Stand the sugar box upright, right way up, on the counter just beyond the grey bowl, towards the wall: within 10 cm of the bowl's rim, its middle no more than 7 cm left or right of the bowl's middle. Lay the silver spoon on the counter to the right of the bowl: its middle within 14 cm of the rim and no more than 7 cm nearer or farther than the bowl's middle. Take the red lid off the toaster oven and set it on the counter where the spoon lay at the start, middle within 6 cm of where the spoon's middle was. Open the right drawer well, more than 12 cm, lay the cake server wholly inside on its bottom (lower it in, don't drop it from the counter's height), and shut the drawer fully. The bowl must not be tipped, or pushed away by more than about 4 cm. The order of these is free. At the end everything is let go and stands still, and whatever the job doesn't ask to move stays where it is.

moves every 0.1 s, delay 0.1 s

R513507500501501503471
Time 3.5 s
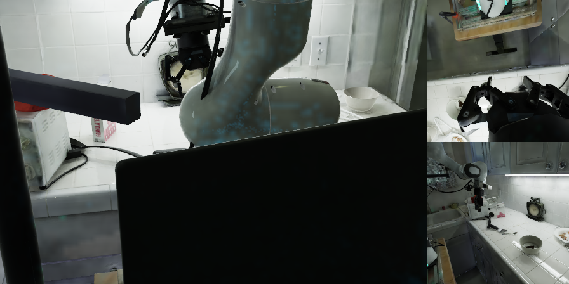C525 R491608527514595474401512492083e515496439

R526514500502501506471
R535518500503502508474
R541521499504502510485
R541520498505502511495
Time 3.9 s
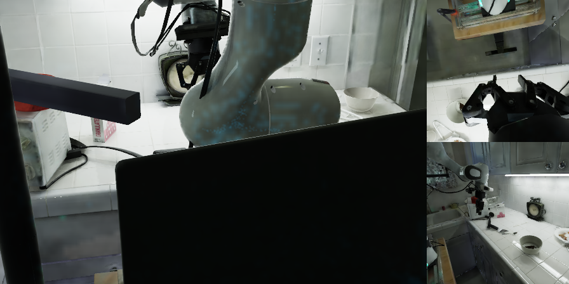C525 R498612528510596474401509493057e516496439

R540519497506502512500
R527512497505501510500
R527512497505501510500
R528513498505501510500
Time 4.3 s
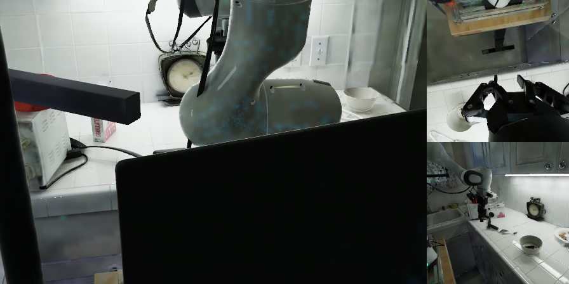C525 R511618528501597476400500496055e518496439

R534517499506502511500
R527513499505502509500
R529514500505502509500
R531517501505501509500
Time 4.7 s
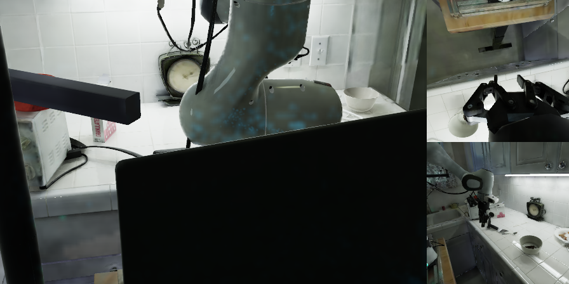C525 R520623527492597479400491498055e521496439

R536520502505501510500
R529517503504501508500
R530519503504502508500
R532520505505502509500
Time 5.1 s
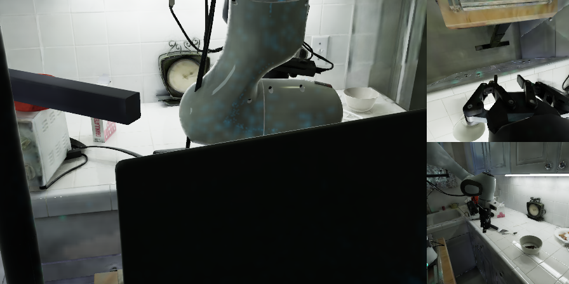C525 R530628527484597482401483499055e523497441

R537522505505502510500
R531517504504501508500
R533518506504501507500
R535518509505501508500
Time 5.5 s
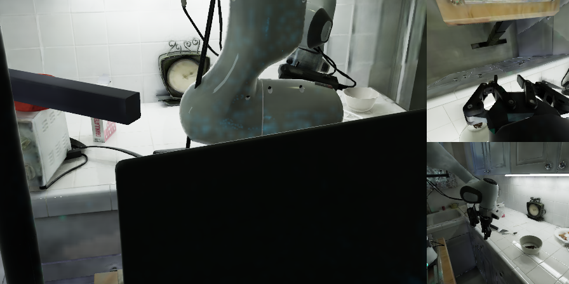C525 R538633526476596485403475501055e525497445

R540521510505502509500
R534517509504501507500
R536519509504501507500
R536520509504501508500
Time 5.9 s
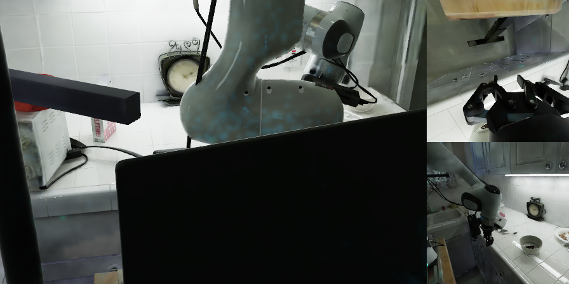C525 R549638526467594489406467502055e528500453

R540522509504502510500
R533517507503501508500
R533520507503501509500
R532523508504501510500
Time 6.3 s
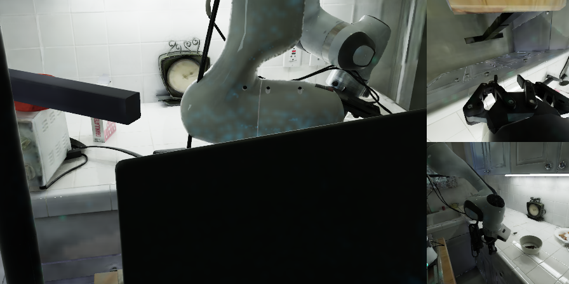C525 R559645527461592493408461503055e532503462

R535527509504501512500
R529522508503501510500
R528527509504501511500
R525531511505501512500
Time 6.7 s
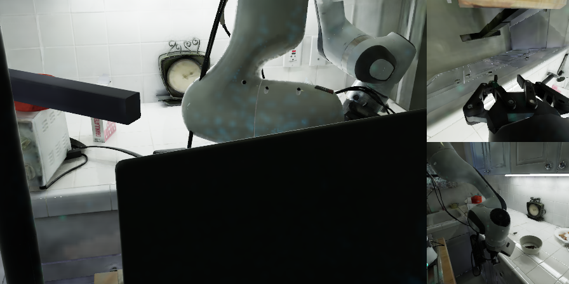C525 R568651527453588497412453503055e538509471

R526536512506502514500
R521529511504501511500
R518534511506502514500
R514537514508503518500
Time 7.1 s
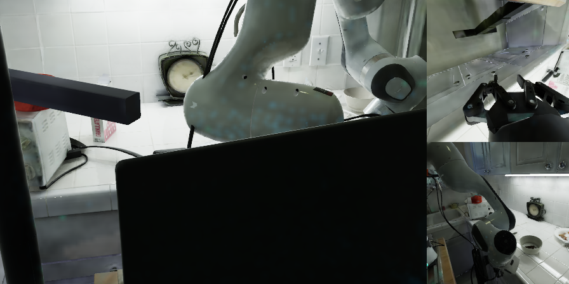C525 R574661527443583500418444504055e546518479

R510528514507503516500
R510534513508503518500
R508538514509504520500
R506528515508503516500
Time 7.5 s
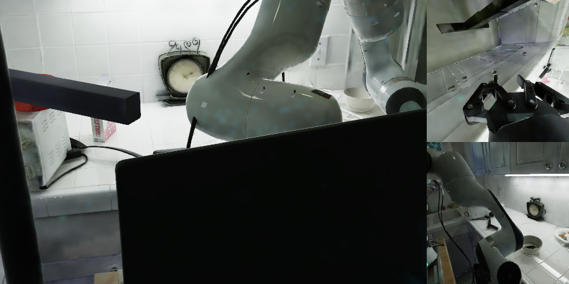C525 R575670528431572506428431504055e556530485

R504533514509504517500
R500536516509504519500
R499529516508504516500
R497534515509504517500
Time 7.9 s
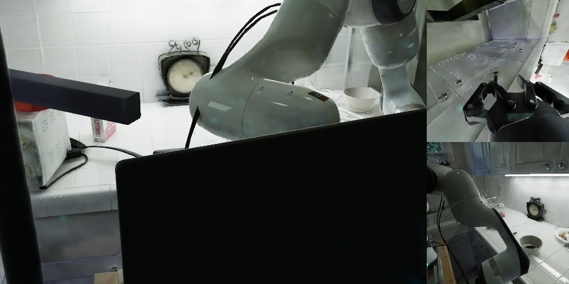C525 R575680530421559513440420502055e566543487

R496535514509504517500
R495533515509504517500
R496530514508504515500
R497525513508503513500
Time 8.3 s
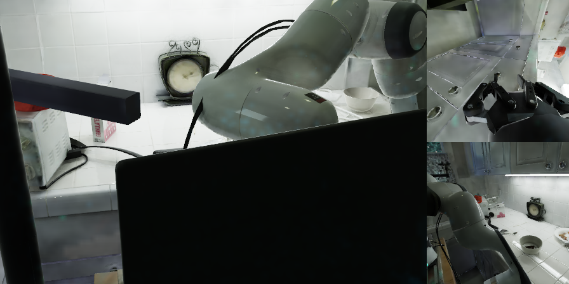C525 R571690531413546519453411500055e574558487

R499519513507503511500
R500514512506502509500
R502510511505502507500
R502507510505502506500
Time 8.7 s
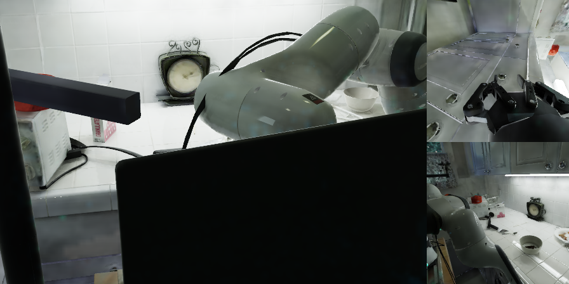C525 R569697532409536522462407498055e578570485

R502506510505502506500
R502505509505503506500
R502506509504503506500
R502504508504503505500
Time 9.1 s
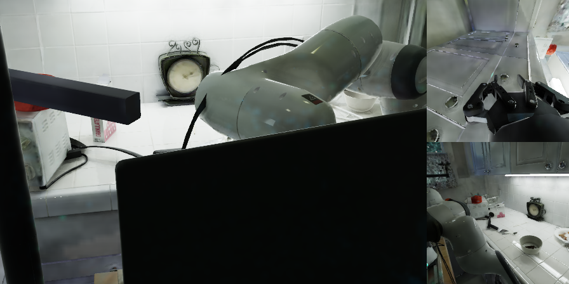C525 R568700533408532523466406496055e579575485

R503501507504502504500
R504499507503502503500
R505497507503501502500
R505496506503501502500
